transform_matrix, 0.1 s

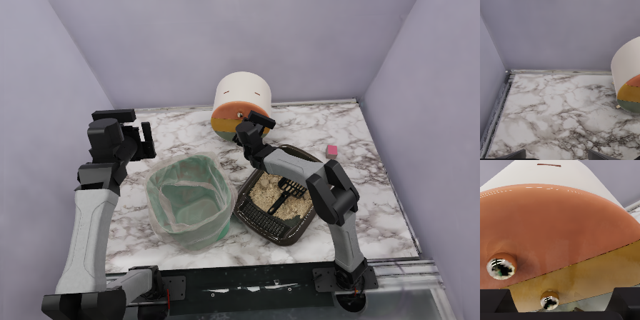R 514 -1 122, 93 4 -36, -14 -88 -45, 33. L 352 308 293, 87 1 -49, 1 -100 0, 73. Camera -115 25 925, 54 -1 -84, -5 -100 -1
right matrix: 0.329 -0.140 0.934 0.514 -0.474 -0.880 0.035 -0.001 0.816 -0.454 -0.356 0.122; gripper: 0.033
left matrix: 0.487 0.012 0.874 0.352 0.006 -1.000 0.011 0.308 0.874 0.000 -0.487 0.293; gripper: 0.073

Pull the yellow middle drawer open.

right matrix: 0.327 -0.108 0.939 0.529 -0.476 -0.877 0.065 0.004 0.817 -0.468 -0.338 0.132; gripper: 0.034
left matrix: 0.488 0.012 0.873 0.352 0.005 -1.000 0.011 0.308 0.873 -0.001 -0.488 0.293
